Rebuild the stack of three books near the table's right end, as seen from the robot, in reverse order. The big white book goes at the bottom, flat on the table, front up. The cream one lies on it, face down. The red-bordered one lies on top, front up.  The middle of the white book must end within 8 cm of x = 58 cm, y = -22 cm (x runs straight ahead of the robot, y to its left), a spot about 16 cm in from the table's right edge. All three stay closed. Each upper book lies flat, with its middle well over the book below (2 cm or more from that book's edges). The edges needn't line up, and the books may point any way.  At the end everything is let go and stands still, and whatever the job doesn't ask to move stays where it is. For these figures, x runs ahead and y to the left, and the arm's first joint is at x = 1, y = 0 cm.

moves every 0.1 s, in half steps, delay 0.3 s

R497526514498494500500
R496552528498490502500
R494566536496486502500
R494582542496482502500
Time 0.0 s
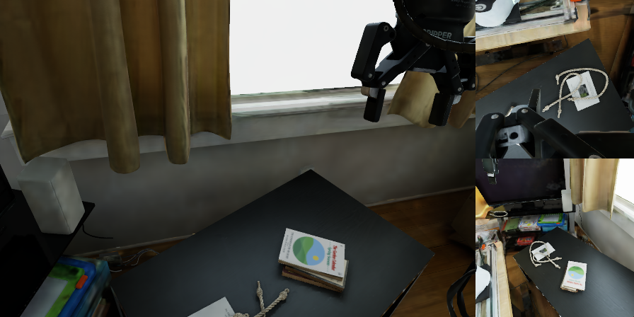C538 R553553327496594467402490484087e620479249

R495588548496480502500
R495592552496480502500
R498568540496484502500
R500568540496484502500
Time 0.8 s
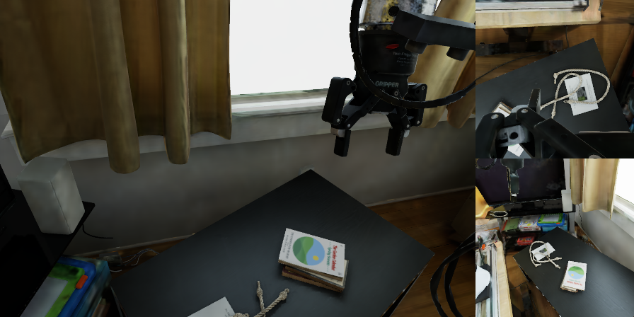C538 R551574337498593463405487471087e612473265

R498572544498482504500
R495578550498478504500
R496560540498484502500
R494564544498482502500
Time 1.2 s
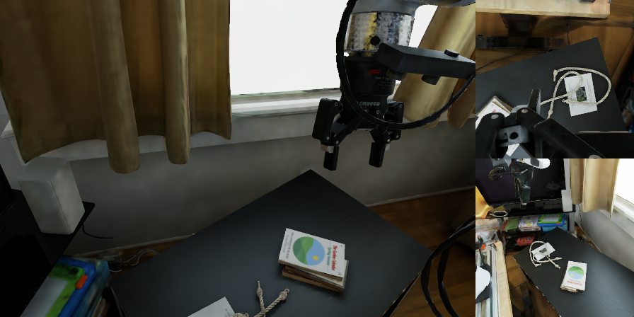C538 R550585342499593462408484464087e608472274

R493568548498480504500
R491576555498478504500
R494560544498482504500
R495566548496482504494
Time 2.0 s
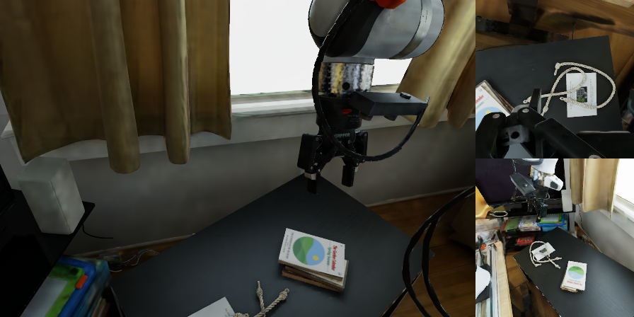C538 R549604352501591460415479451081e598474295

R495572552498478504500
R493580558498476506500
R497564548498482504500
R497570548498482504500
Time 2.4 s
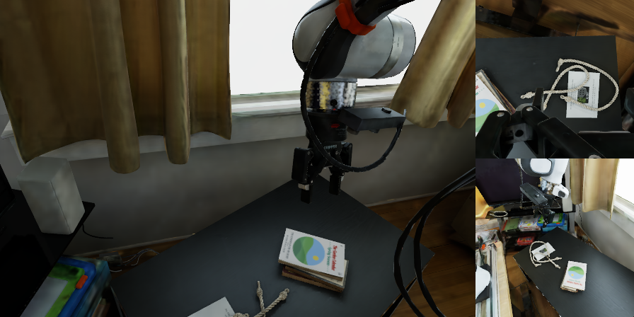C538 R548613356503591459420477445081e594477304

R497574552498480506500
R497582558498476506500
R499566548498480506500
R497572548498480506500
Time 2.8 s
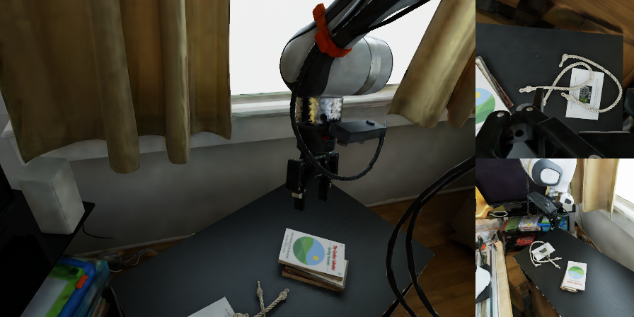C538 R546625362504591458426474437081e588483315

R497576552500478506500
R495584556500476508500
R497566546500480506500
R497572546500480508494
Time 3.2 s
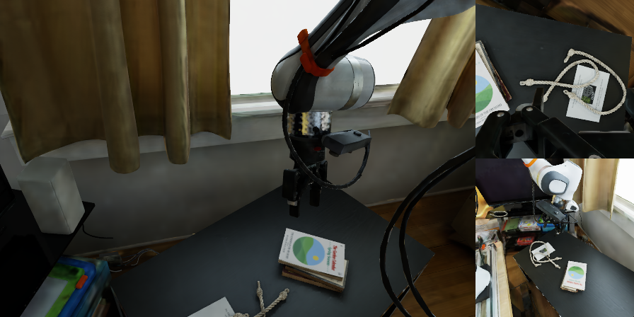C538 R546633367505590457432472432081e585488323

R495576550500478508494
R493586554501474510495
R494568544500480508500
R492574544500478508500
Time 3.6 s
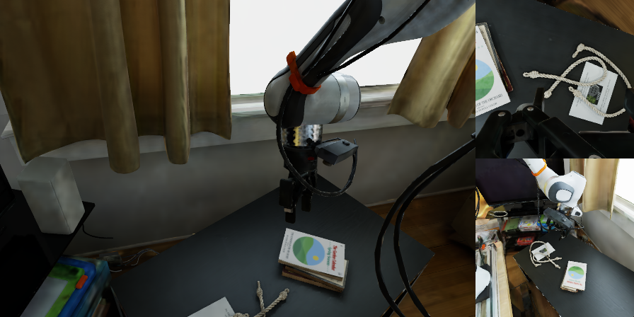C538 R545644372506590458440469426077e582495331

R493578546503476510500
R489586551505472512500
R490570541503480510500
R490574541505480512494
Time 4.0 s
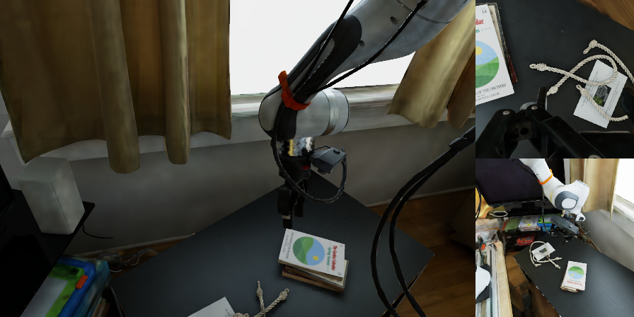C538 R544655378507591459450467420075e579505338

R488580545507478514494
R489588551509474516495
R490570539507480512500
R490574541511482511500
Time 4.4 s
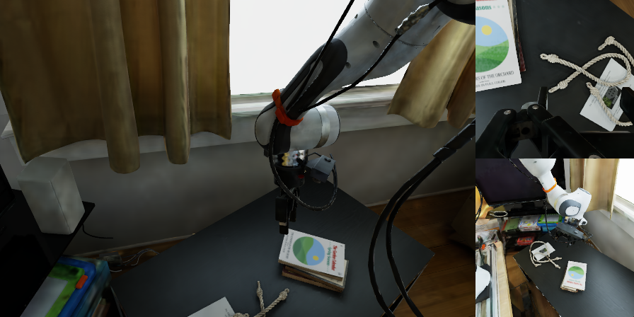C538 R543665383507592462460467414069e578513343

R486578543517484513500
R485586549523482515500
R488568535517486511500
R488572537519492509500
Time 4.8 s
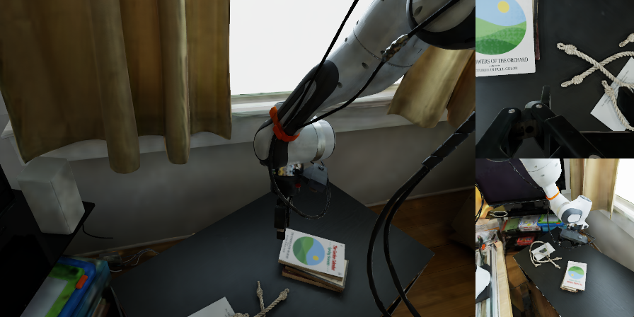C538 R542675387505594466469469410069e577520347

R486576543524496507500
R485580549528498506500
R488568539524498505500
R492564534520500501500
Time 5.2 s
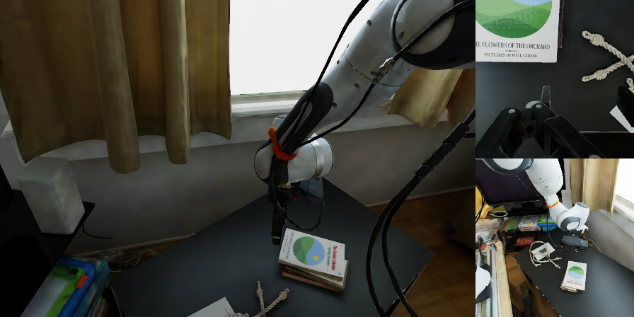C538 R541685392502597476474477406069e576527350

R494554534520502497500
R494548536518504495500
R494542532516504495500
R496536528514504495500
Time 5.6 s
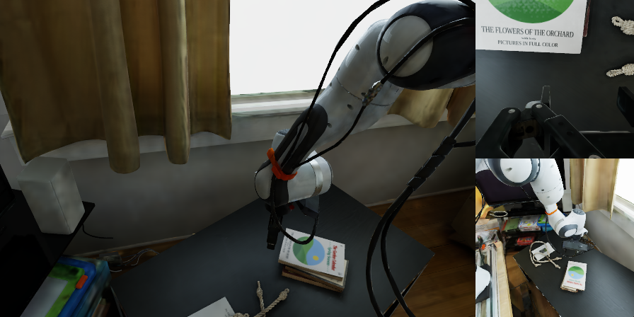C538 R538696397498599487475487404069e574535351

R497532526514504495500
R501528524512504495500
R501526522512504495500
R501524520510504497500
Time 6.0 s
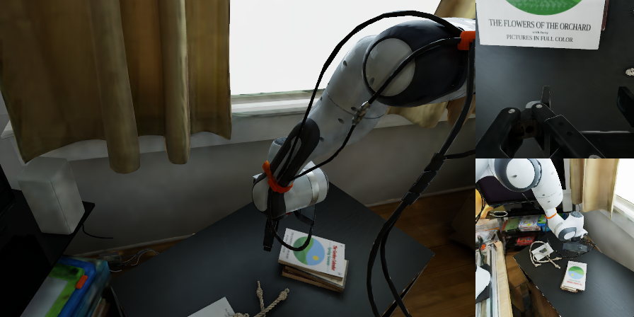C538 R537700400498600493473493404069e571540351

R501524520510504497500
R503520516508502498500
R503514514506502496500
R503510512506502496500
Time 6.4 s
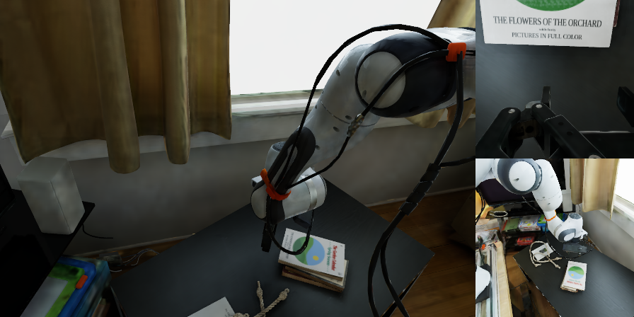C538 R537703401499600497472496404069e569543351

R503506510
R504506508
R504506508
R504506506
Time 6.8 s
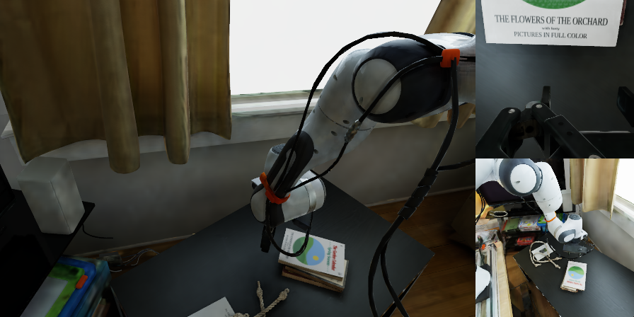C538 R536704402499600498471498404069e569544350

R502504504
hold
hold
hold
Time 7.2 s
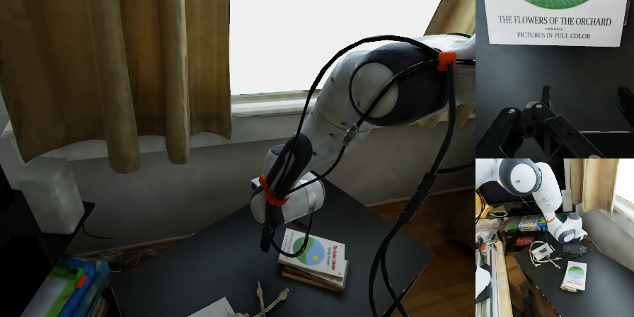C538 R537705403500600500470500405069e568545350

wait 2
R508526508
R517552517
R517580515
R513598511
R504582508
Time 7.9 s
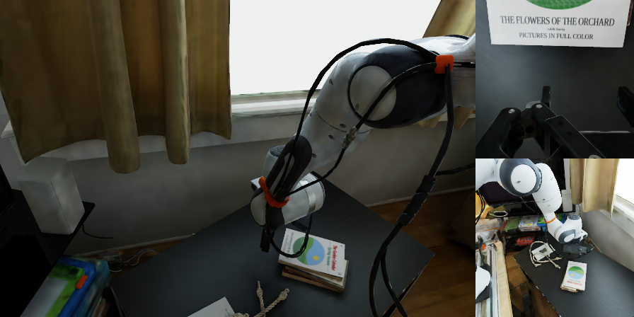C538 R538706404501600501470501404069e568548350

R498558508
R495530510
R495510510
R500496506
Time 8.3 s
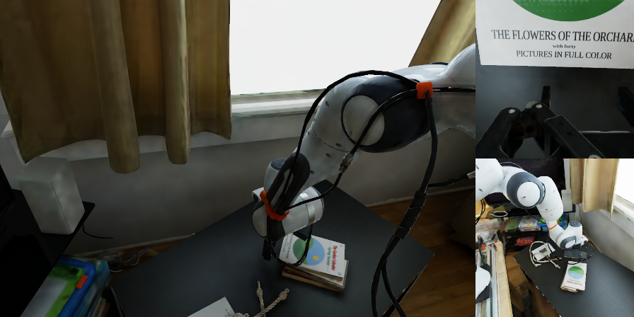C538 R540718404502600500470501405069e568557351

R508492502
R518490497
R524490493
R537490486
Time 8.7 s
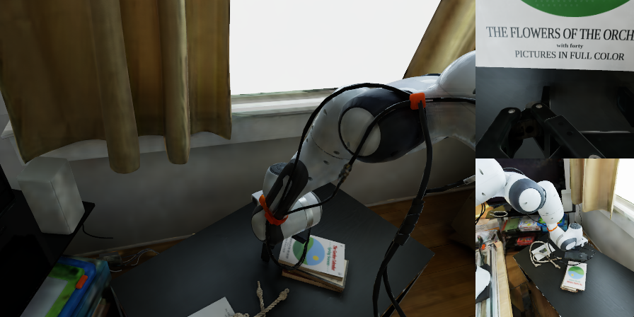C538 R539720405501600501470501405069e568560351

R547488479
R551486475
R553484475496496502500
R567480472496502502500
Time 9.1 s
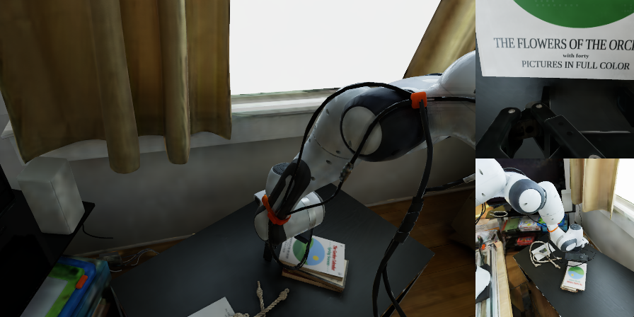C538 R543720406501600502469502405069e570560351

R578478470494508502500
R592478461494514502500
R600478454494516502500
R576478458494512502500
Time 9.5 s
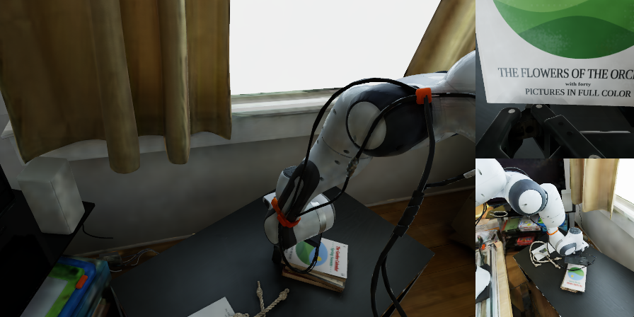C538 R551721404501600502467502406069e573559353

R571478444494506502500
R568478434494500502500
R553478439494496502500
R556478429494486502500
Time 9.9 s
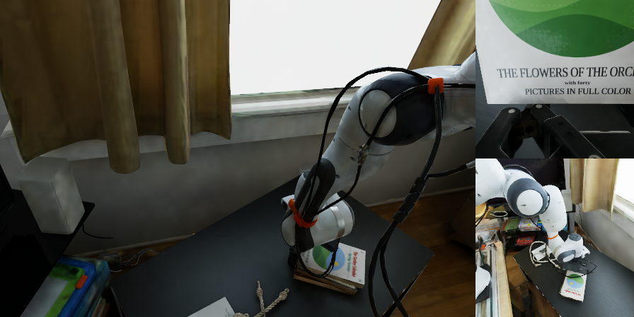C538 R563721402501600502460502409069e579556356

R560478423494478502500
R548478433494480502500
R552478431494476502500
R551476435494474500500
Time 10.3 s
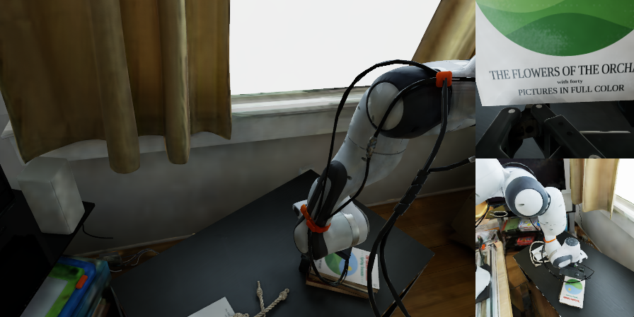C538 R569721396501600502462502408069e582555357

R549476437496472500500
R539476450496478500500
R536476456496480500500
R532476460496480500500
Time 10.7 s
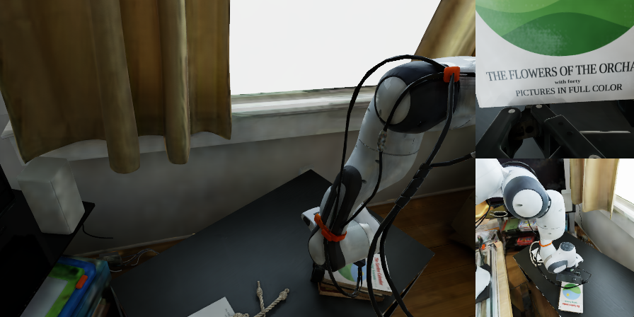C538 R575721388500600502471502404069e585554358

R530476464496482500500
R530476466496482500500
R528478470496484500500
R526478470496486500500
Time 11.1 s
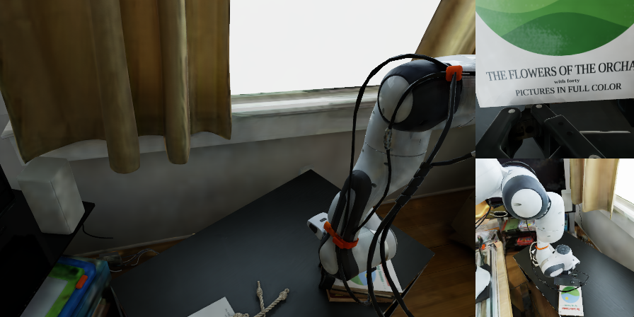C538 R580721383501600502481502402069e586553358

R527478472496486500500
R527478472496486500500
R523480477496488500500
R519480483496492502500
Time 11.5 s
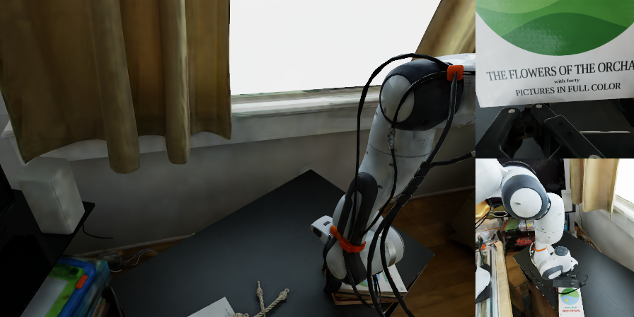C538 R582721381501600501486502401069e587553359

R513480485496494502500
R511480487
R511480487
R509480489
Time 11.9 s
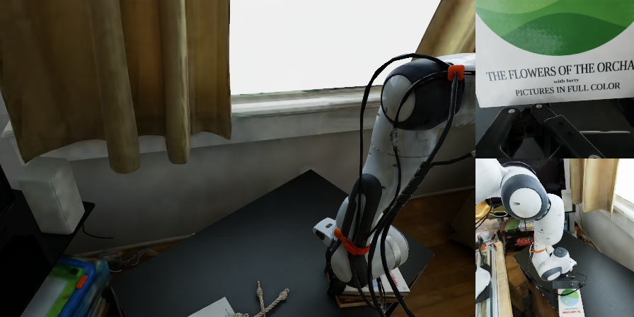C538 R584721379501600501489501401069e588553359

R507480490
R502484494
R498488496
R494494498
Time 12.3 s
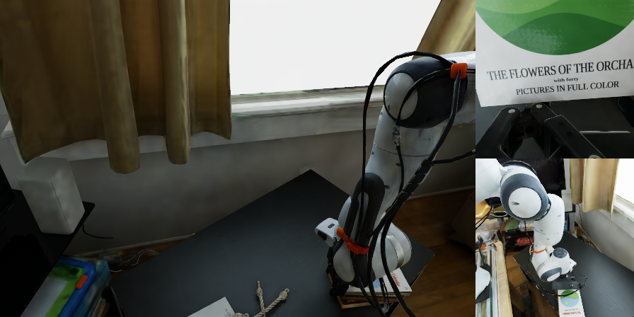C538 R585720378500600500491500400069e589551359

R494500498
R494504500
R496506500
R498506500
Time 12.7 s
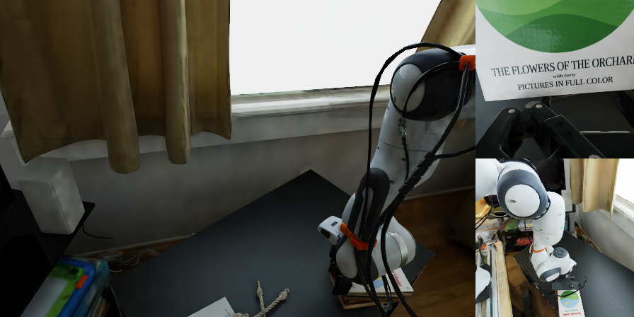C538 R585717378500600500491500400069e591549359

R498506502
R500506502
R500506502
R500506502
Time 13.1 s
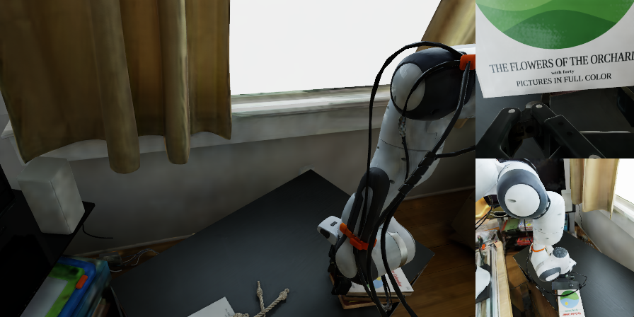C538 R585717377499600499492499400069e591549359

R500506502
R498506502
R498506502
R498506502
R500504502
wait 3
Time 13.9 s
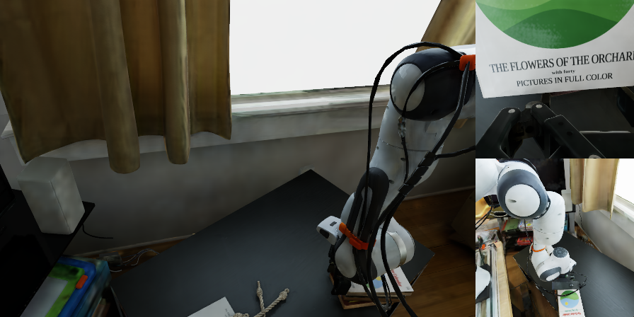C538 R585718378500600499492499400069e591549359

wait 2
R488502503
R474504505
R470502500502500498483
R470498496500500498483
